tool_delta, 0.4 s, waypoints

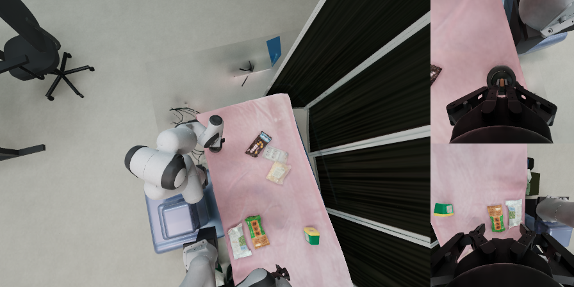R 261 959 -452, -2 100 0, -99 -2 -17, 85. L 0 1187 217, -2 98 -20, -100 0 6, 10. Camera 1273, 0 98 18, 100 0 0

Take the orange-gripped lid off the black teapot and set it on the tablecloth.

L523481435501500500490
